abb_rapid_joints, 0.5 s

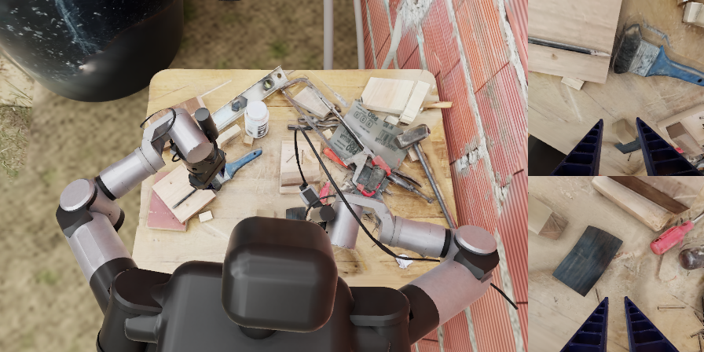R joints -47 -62 64 -131 -47 76 -47, 272 -153 80, 21 15 -97, 61 -79 1, 20. L joints -54 50 -44 -96 75 91 -20, 361 146 127, -7 -13 -99, 86 -51 1, 41. Camera 15 -2 1302, 30 1 -95, 7 -100 1
T_ROB_R: MoveAbsJ [-47.1,-61.5,64.5,-131.4,-47.3,75.6,-46.9], vmax, fine, tool0;
T_ROB_R: g_MoveTo 20.1;
T_ROB_L: MoveAbsJ [-54.3,50.0,-43.7,-96.2,75.4,91.3,-20.4], vmax, fine, tool0;
T_ROB_L: g_MoveTo 40.9;

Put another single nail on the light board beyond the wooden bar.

T_ROB_R: MoveAbsJ [-41.3,-65.0,67.9,-137.5,-41.0,72.8,-51.2], vmax, fine, tool0;
T_ROB_R: g_MoveTo 21.5;
T_ROB_L: g_MoveTo 41.6;
